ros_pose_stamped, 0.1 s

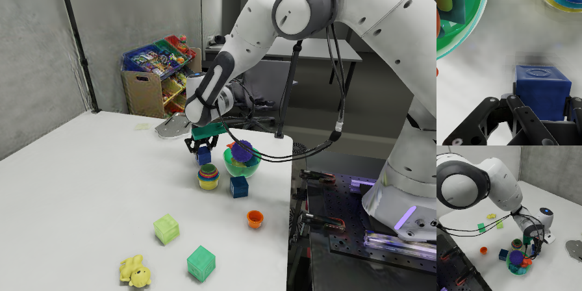R 604 -253 43, -1 -3 -100, 79 61 -3, 48. Camera 326 550 640, 21 -81 -54, -97 -26 0
pose: {position: {x: 0.6044, y: -0.2531, z: 0.0432}, orientation: {x: 0.440, y: 0.898, z: -0.018, w: 0.001}}
gripper: {position: 0.0480}

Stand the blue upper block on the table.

pose: {position: {x: 0.6137, y: -0.2538, z: 0.0285}, orientation: {x: 0.432, y: 0.902, z: -0.005, w: 0.010}}
gripper: {position: 0.0080}
